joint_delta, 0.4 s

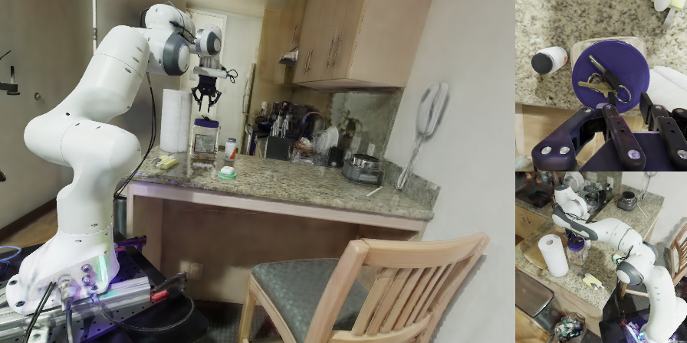R joints 27 31 6 -58 -3 88 -20, 602 362 222, 0 -1 -100, -77 64 0, 32. Camera -200 -662 349, 74 60 -29, 66 -74 16

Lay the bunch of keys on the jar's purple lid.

R513581497707493375498505
